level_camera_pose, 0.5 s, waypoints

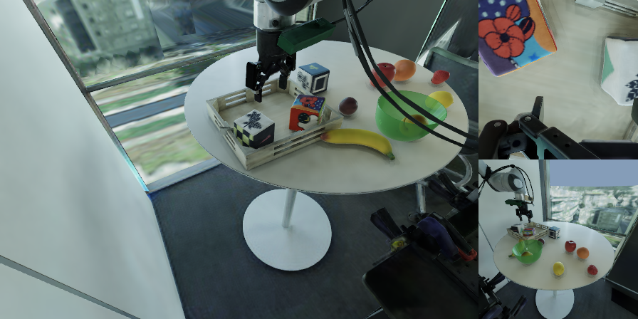R 60 334 542, -1 100 -2, -76 -3 -65, 88. Camera 449, -5 73 68, 100 7 0
R515583386499600498424497435088

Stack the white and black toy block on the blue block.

R504583369500600500427500432088
